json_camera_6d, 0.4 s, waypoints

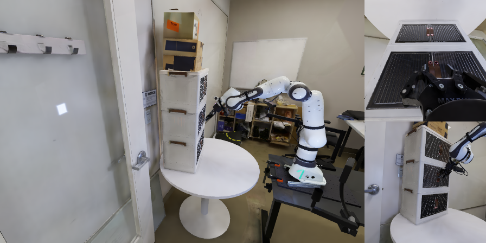R 211 -25 1417, -62 65 44, -28 35 -90, 63. Camera 904, 0 -93 -36
{"arm": {"position": [0.211, -0.025, 1.417], "rotation": [0.737, 0.675, 0.032, -0.277, 0.346, -0.896], "gripper": 0.063}}

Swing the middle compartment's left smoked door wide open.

{"arm": {"position": [0.191, -0.023, 1.424], "rotation": [0.736, 0.676, 0.033, -0.276, 0.345, -0.897], "gripper": 0.036}}
